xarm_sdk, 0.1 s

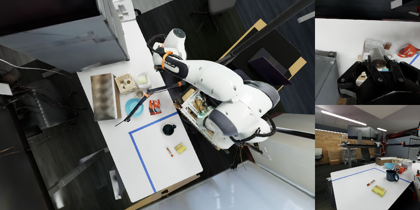R 613 6 235, 13 35 -93, -94 34 0, 43. Camera 377 223 1081, 3 -2 -100, -70 -71 0
arm.set_servo_cartesian([613.2, 5.7, 235.2, -179.9, 21.9, -109.9])
arm.set_gripper_position(414)

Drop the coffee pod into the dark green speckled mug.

arm.set_servo_cartesian([570.0, 27.0, 305.3, -180.6, 21.2, -109.8])
arm.set_gripper_position(20)
